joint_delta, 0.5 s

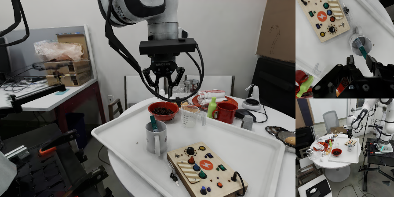R joints -3 10 -3 -141 -2 150 -48, 479 -54 231, -1 -1 -100, -68 73 0, 30. Camera 136 -378 417, 59 71 -39, 75 -66 -6

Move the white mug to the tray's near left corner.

R490610510529519585464501
